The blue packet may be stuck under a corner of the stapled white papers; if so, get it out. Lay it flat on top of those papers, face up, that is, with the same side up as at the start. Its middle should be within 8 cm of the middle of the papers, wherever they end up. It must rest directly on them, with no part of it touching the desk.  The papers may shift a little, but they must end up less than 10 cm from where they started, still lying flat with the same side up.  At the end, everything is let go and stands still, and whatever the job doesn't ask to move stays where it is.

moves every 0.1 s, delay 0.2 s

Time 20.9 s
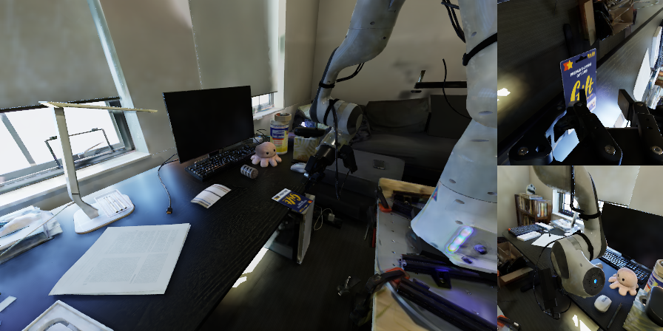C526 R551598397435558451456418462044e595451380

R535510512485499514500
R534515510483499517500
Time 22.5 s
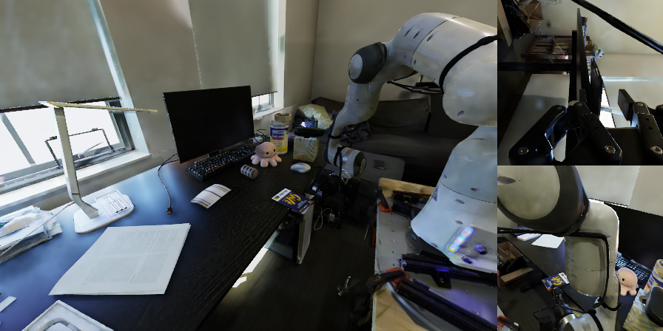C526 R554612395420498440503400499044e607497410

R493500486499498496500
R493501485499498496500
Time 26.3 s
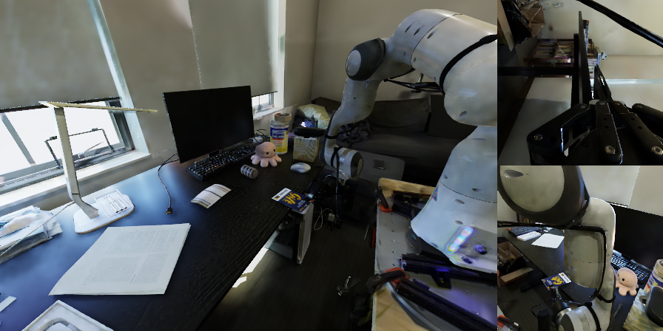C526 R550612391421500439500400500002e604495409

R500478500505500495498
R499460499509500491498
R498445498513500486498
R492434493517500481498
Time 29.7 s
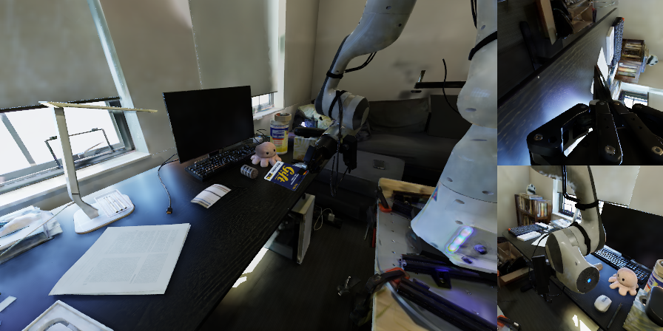C526 R541580387427542446470409471002e601444372

R499500502
R499500502
R486500496502499500498
R473501489
R461502483503499499498
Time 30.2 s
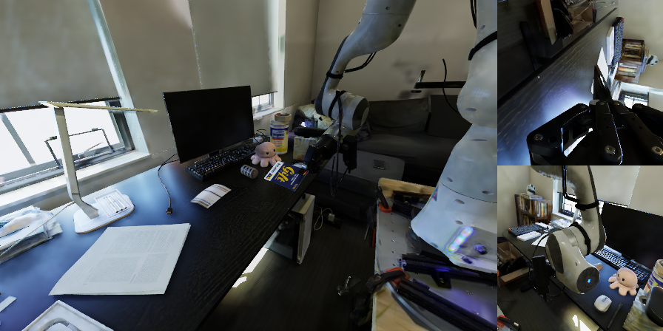C526 R541580387427542446470409471002e600444372

R455503478503499498498
R454503476503499497498
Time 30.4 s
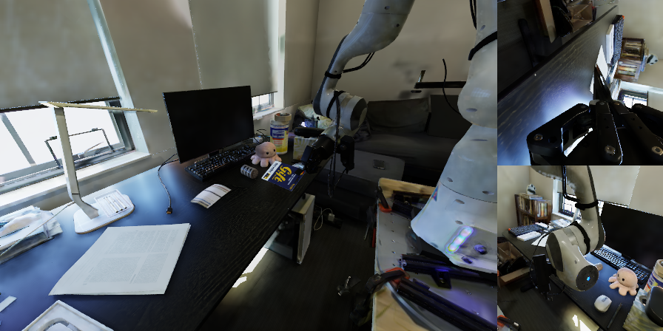C526 R536580386427542446470409470002e599444372

R466501481502499497498
R468500482502500496498
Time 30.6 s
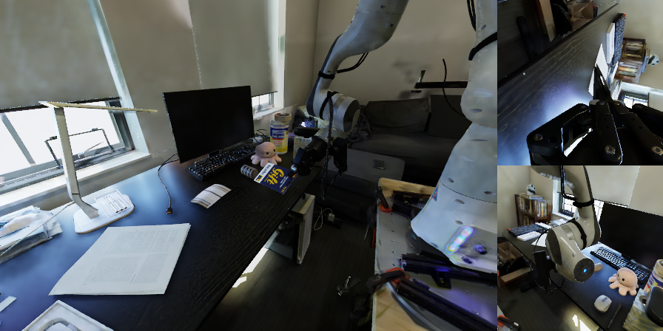C526 R528581382427543447470410468002e596444370

R467499485502501496498
R461499484502501496498
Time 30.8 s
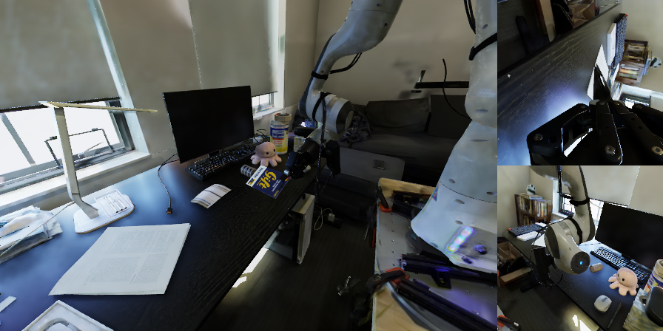C526 R523582379428544446470411467002e594444369

R467498486501501496498
R465498485501501496498
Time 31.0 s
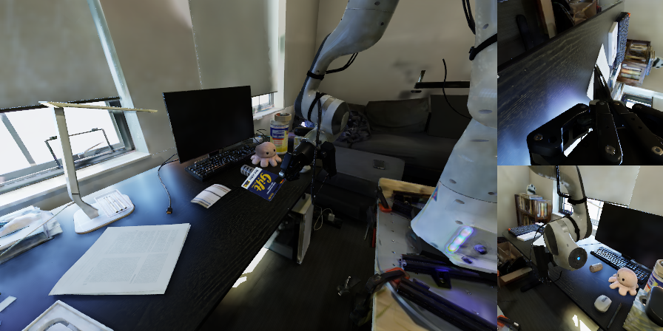C526 R518582377428545447469411466002e592444368

R464498485501501496498
R460499484502501496498
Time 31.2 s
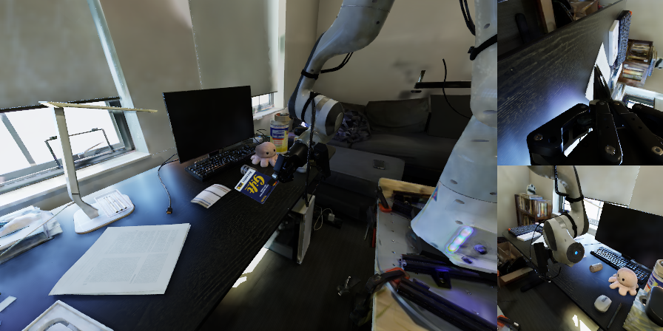C526 R512582374429547447468412465002e590444366

R466500486502501496498
R464501485501501496498
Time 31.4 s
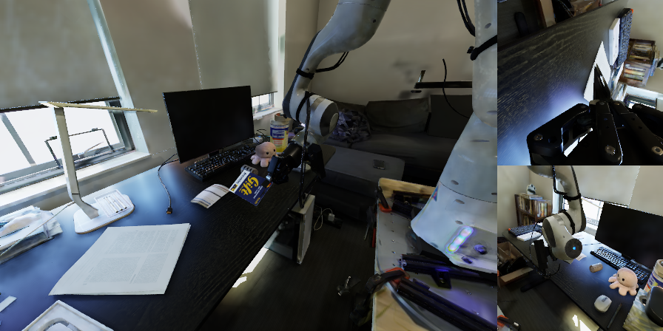C526 R507582371429548448467413464002e588444365

R462502485501501496498
R458503484501501496498
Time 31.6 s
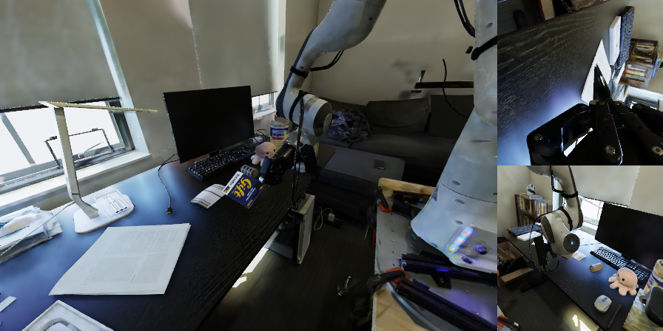C526 R501582369430549449466413463002e586444363

R465503487501501497498
R463504486501501497498
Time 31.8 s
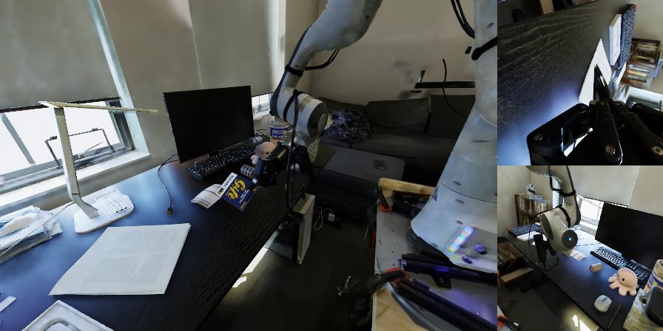C526 R496582366430551449465414462002e584445362

R462504486501501496498
R457505485501501496498
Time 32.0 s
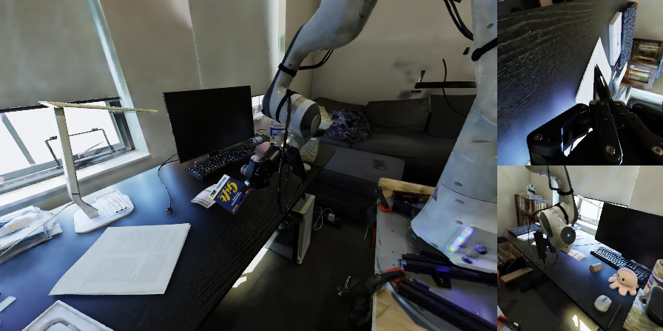C526 R490582363431551449465415462002e582445361

R464504488501501496498
R462504487501501497498
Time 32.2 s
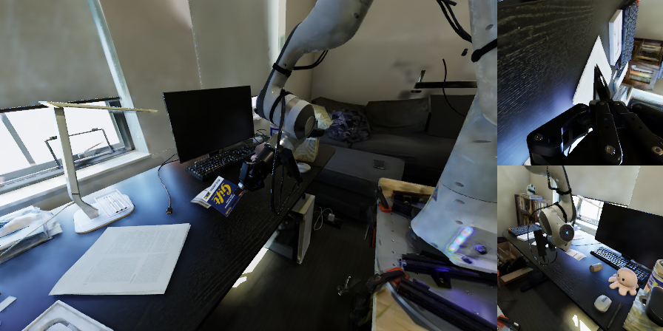C526 R485582361431553450464415461002e580446360

R460504487502501497498
R456504485502502497498
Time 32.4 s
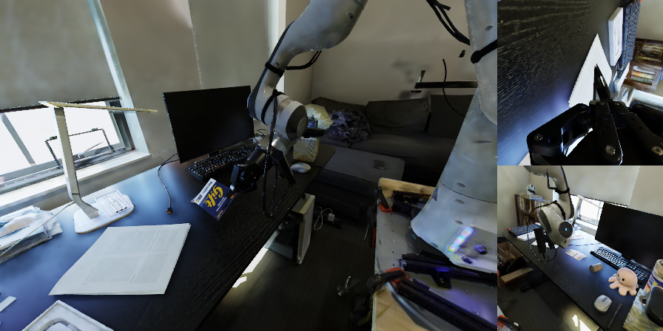C526 R480582358432554450463416460002e577448360

R462504488501502497498
R461505486501501496498
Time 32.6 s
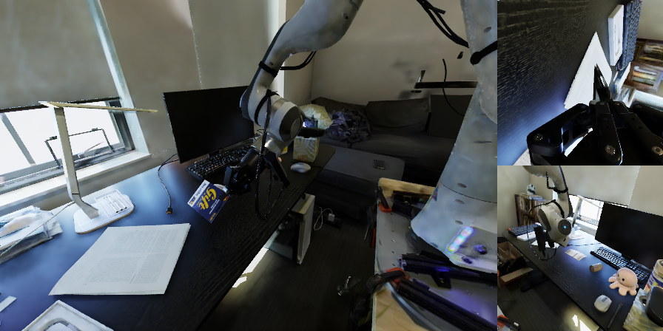C526 R474582356432555451462417459002e575449359

R459507487501501496498
R455507486502502496498
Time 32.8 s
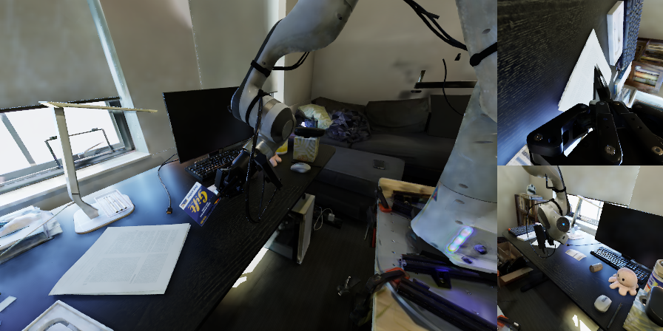C526 R469583353433556451462418458002e572450358

R463507489501501497498
R462509487501501497498
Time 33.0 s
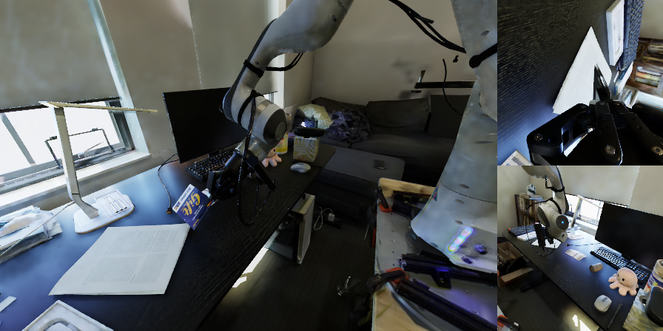C526 R463583351434557452460419458002e570452357

R460511488501501497498
R456513487501501497498
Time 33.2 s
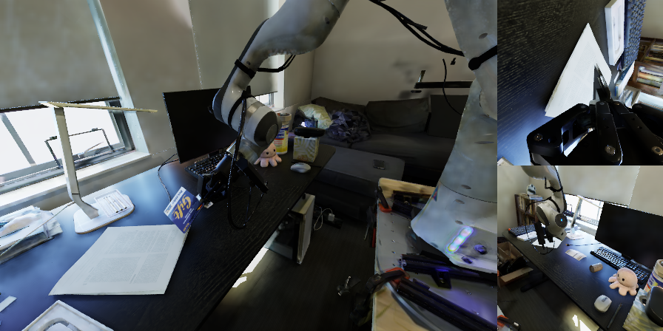C526 R458584348434558452460419457002e567454357

R465511490
R464515489
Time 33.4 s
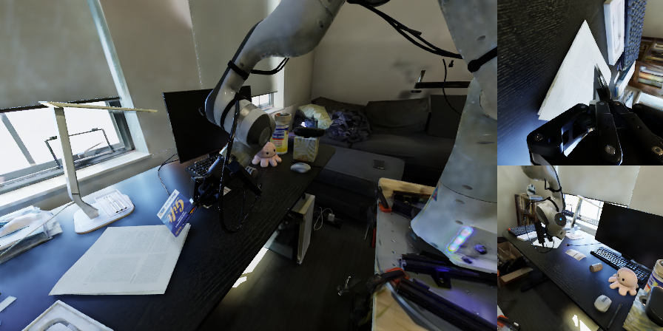C526 R453585346434559453459420457002e564457356

R463518490502501498498
R460520489
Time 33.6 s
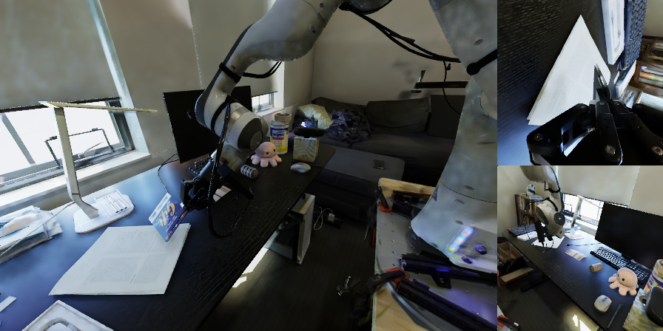C526 R448586344434559453459420457002e561460356

R458524487
R458526487
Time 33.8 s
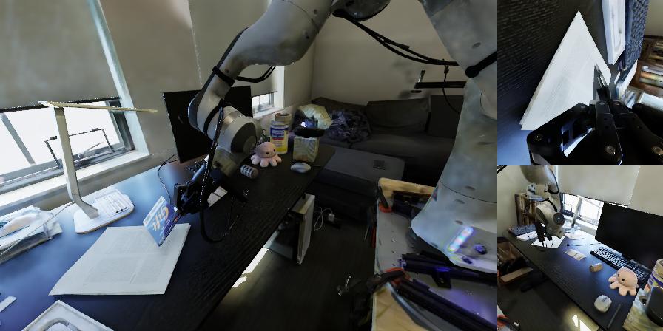C526 R444588342434559453458420457002e558462355

R461527489
R470521495
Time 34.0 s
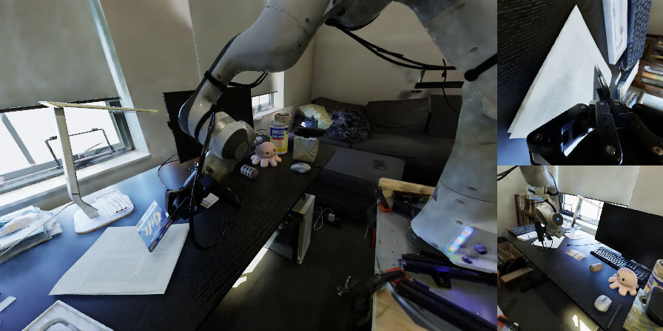C526 R438591339435560454458420456002e554468354

R474519497
R477516499
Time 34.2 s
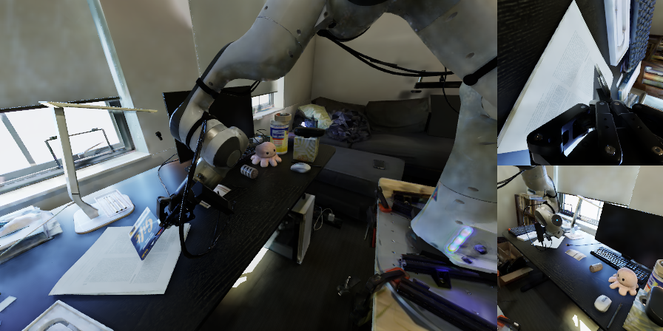C526 R433595337435560453458420456002e551472353

R479514499
R481512499
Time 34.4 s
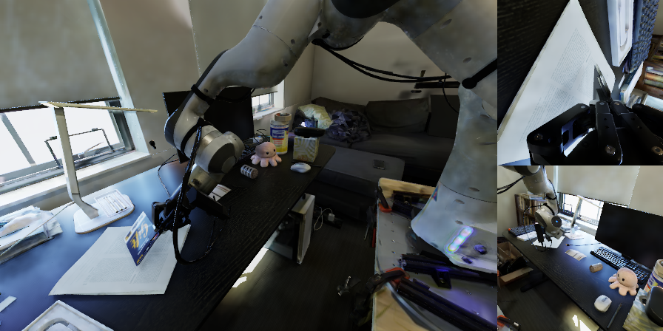C526 R431597336435560453458420457002e549475353

R483511499
R486510500
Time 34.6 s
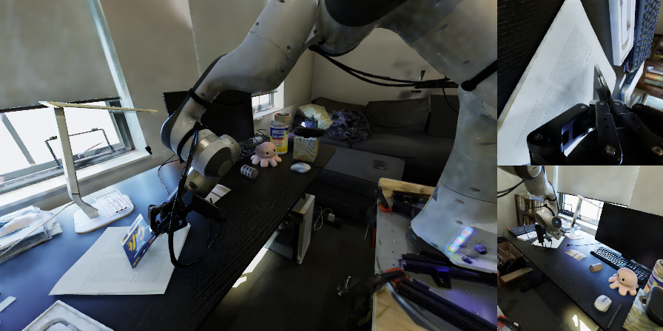C526 R428598335434559453458420457002e548478353

R487509501
R488508501
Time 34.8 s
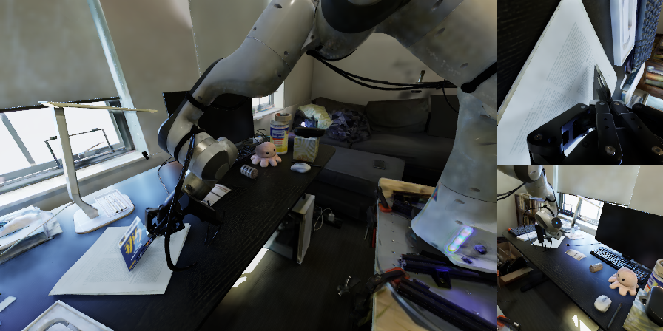C526 R426600334434559453458420457002e547480352

R489508502
R491507502
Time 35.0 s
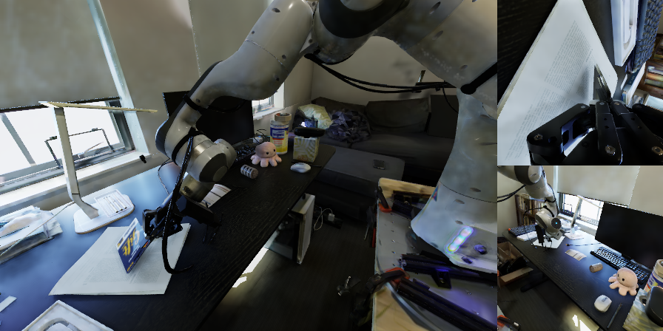C526 R425600334434559453458420457002e546481352

R493506503
R495504503
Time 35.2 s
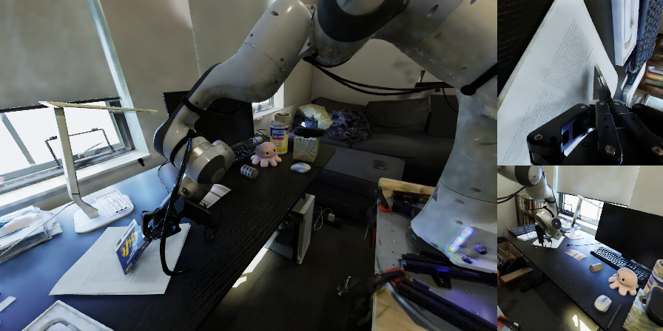C526 R424601333434559453458420457002e545482351

R496503504
R497502504
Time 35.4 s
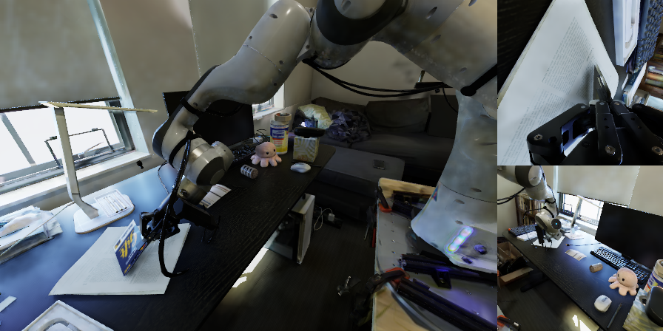C526 R423602333434559454458420457002e545483351

R498502504
R498502502
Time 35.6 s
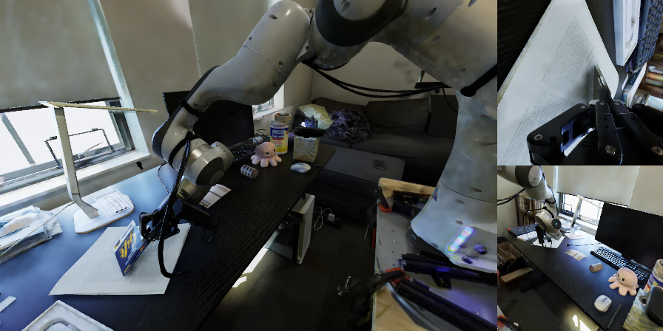C526 R423602334434560454458420457002e545484351

hold
hold
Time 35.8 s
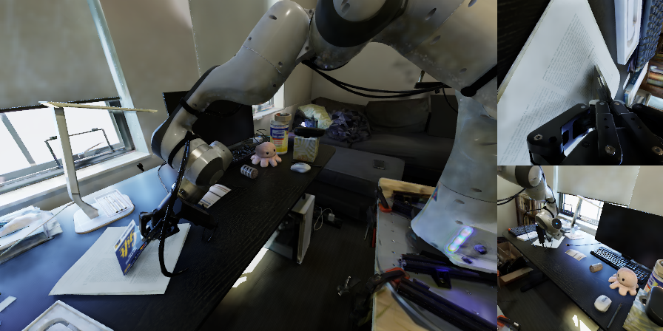C526 R423602334435560454457421456002e545484351

hold
hold
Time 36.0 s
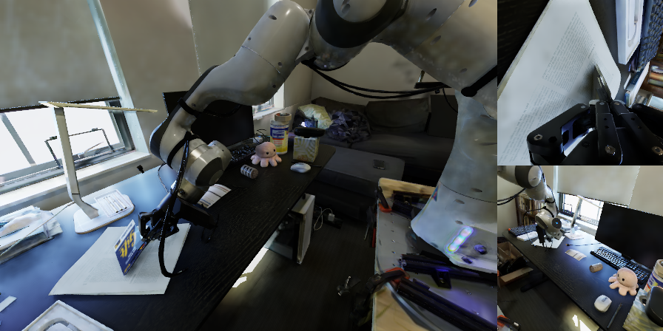C526 R422602334435561454457421456002e544484350

hold
hold
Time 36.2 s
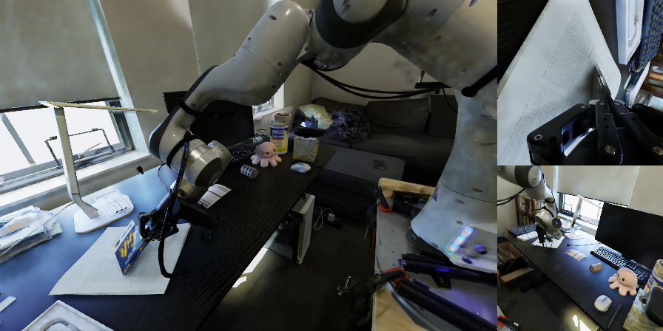C526 R422602334435561454457421456002e544484350

R500504500500500498533
R499507499500500496533
R498510499501501494530
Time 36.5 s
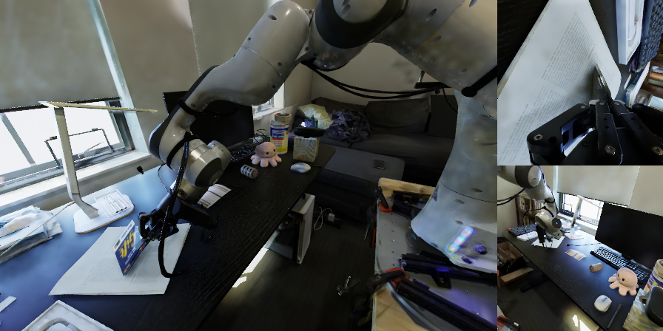C526 R422602334435561454457421456005e544484350

R496510497501501494520
R502506502501501496510
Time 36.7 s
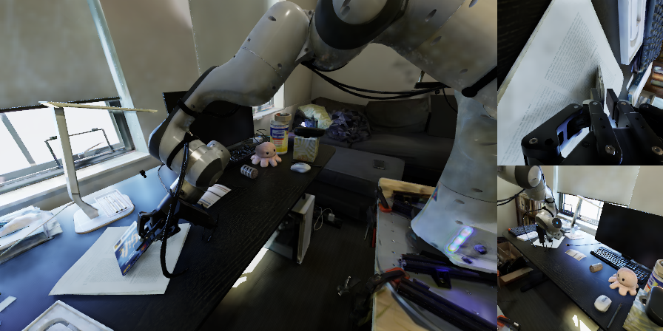C526 R423604334437563455454423456025e544485350

R509502508
R516499515
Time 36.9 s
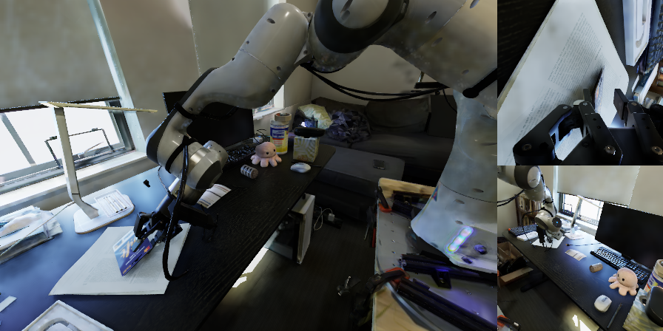C526 R422605334439565455452424455035e543486348

R522497520
R527482520
